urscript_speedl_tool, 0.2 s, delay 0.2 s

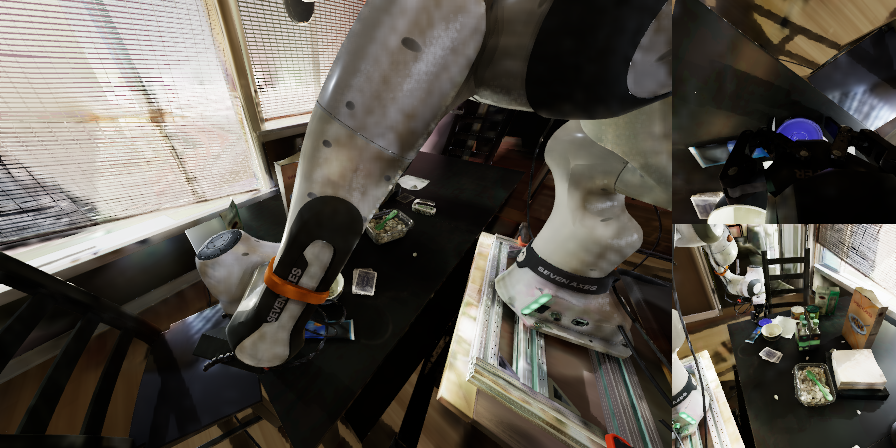R -184 537 222, 1 100 0, -97 1 22, 88. Camera 541, -2 59 80, 100 4 0

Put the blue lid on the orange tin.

speedl(in_tool([-0.001, 0.000, 0.000, 0.00, 0.00, 0.00]), a=5)
rq_move(0)
